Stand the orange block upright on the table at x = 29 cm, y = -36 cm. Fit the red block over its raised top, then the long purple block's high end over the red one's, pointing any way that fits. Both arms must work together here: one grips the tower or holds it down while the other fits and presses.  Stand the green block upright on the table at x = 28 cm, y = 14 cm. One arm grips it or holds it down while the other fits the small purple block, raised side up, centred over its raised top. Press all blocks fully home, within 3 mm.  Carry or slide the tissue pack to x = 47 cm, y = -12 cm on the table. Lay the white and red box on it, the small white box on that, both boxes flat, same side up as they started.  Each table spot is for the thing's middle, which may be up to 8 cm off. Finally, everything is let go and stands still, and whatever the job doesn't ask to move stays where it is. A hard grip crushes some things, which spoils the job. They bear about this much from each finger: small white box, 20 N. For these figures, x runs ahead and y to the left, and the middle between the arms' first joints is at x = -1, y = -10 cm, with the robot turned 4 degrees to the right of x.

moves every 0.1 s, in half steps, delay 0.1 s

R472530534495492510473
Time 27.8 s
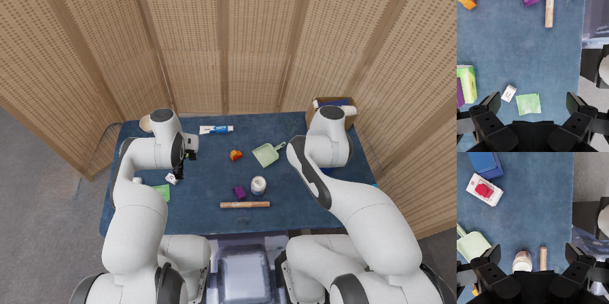C559 R578726368502600499502499400085e579640252 L453727368501600498503498400085e454641251

R441558566490486519473
R415586598485478529474
R401608618480476533490
R399620631478474534500
R401622637478474534500
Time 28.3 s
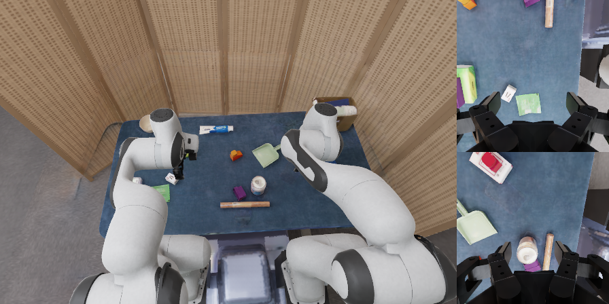C559 R566734378490599497512498401058e580636266 L453727368501600498503498400085e454641251

R404622638481474535500
R403618636481476535500
R405614635483476536500
R403612636485476535500
R404612633487474535500
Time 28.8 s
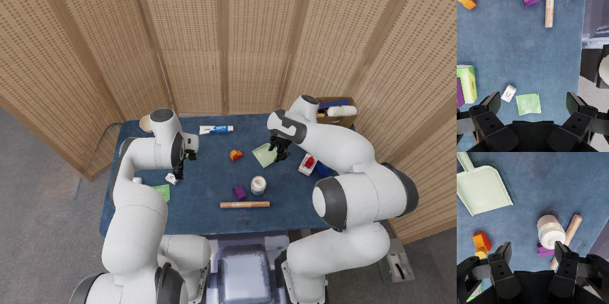C559 R548754400469594485528494404058e576636305 L453727368501600498503498400085e454641251

R402610628487474535500
R398606623488476536500
R399604620488476536500
R412592607489480534500
R426580595492484531500
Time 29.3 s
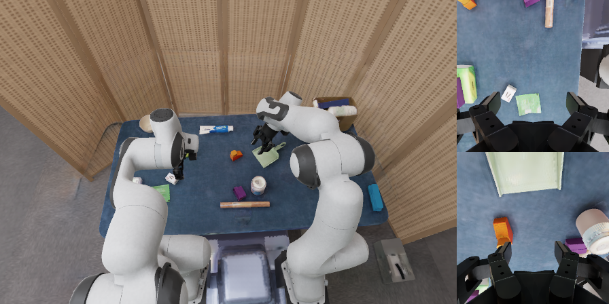C559 R530773422454585473544496410058e570653337 L453727368501600498503498400085e454641251

R445560576493488526500
R458544558496490523500
R470526541496494518500
R479514529497496514500
R485506516498498511500
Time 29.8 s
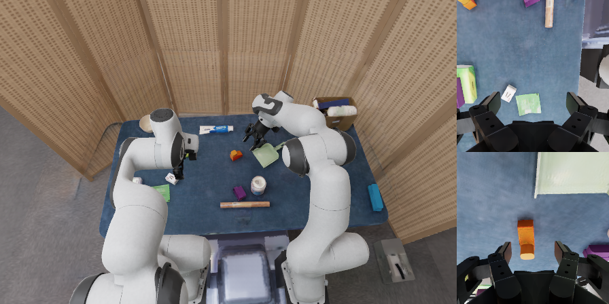C559 R523782431448579469549499413058e569666350 L453727368501600498503498400085e454641251

R489502510497498510500
R491502505497498510500
R492504503496498508500
R492506503496498508500
R492508503496498508500
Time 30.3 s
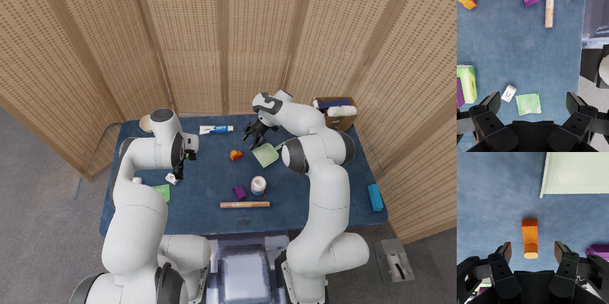C559 R522781432447579469550499413058e570667351 L453727368501600498503498400085e454641251

R493508505496500508500
R495508504
R497506503
hold
hold
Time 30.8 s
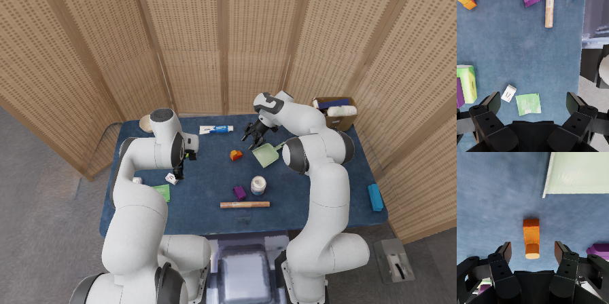C559 R522783433444576467550500413058e571670353 L453727368501600498503498400085e454641251

R499494498
R501494497
R501496497
R503496497
R502498495
R502498495
R502498495
R502498495
R502498495
R502498495
R502498495
R502498495
R502498495
R501498497
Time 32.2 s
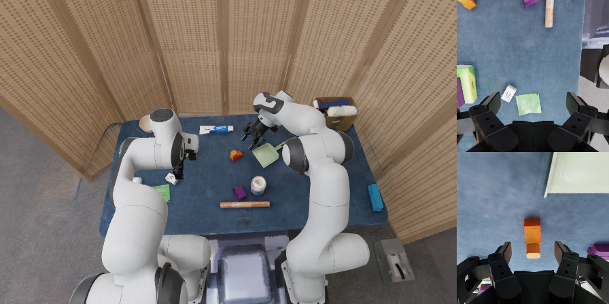C559 R521782433444576467550500413058e571670353 L453727368501600498503498400085e454641251

hold
hold
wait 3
R487518494501498497500
R472536487501496497500
R460550483501494497500
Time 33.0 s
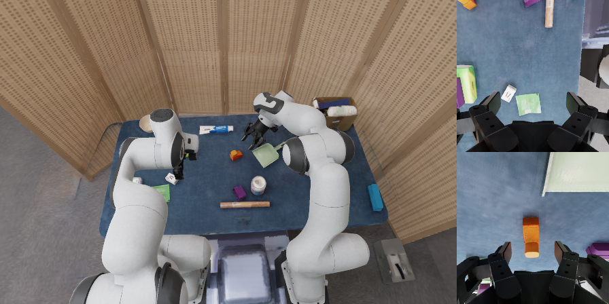C559 R521783432444576467550499414058e570670353 L453727368501600498503498400085e454641251

R453562481502494499500
R452566486502494499500
R453568489
R460562496
R466554500
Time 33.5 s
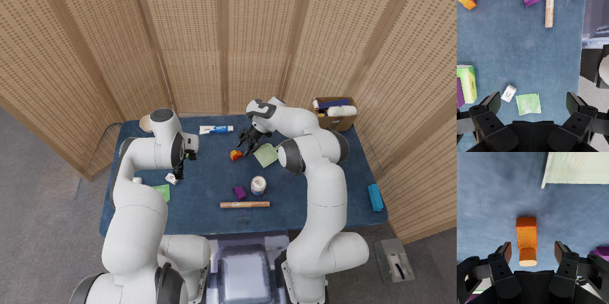C559 R515790427447577465553498415058e567671353 L453727368501600498503498400085e454641251

R474544503
R477536506504498505500
R482528509504498505500
R482524509504498505500
R485522510504500505500
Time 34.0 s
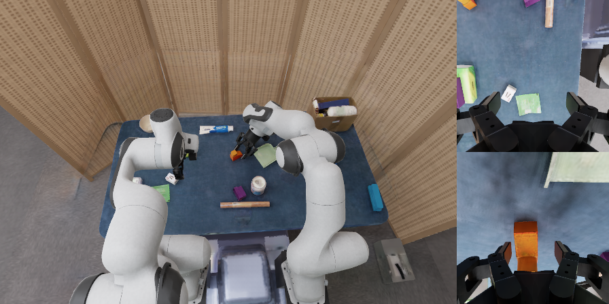C559 R512794425447577464553497415058e566673354 L453727368501600498503498400085e454641251

R485520512
R485520512
R487520511
R487520511
R489518510
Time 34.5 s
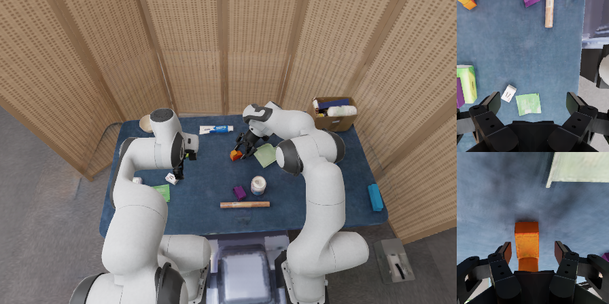C559 R511795425447577465553498415058e566673354 L453727368501600498503498400085e454641251

R491514510501498502460
R495506510501500502460
R498500511501500502460
R499496509501500502460
R501496504500500500470
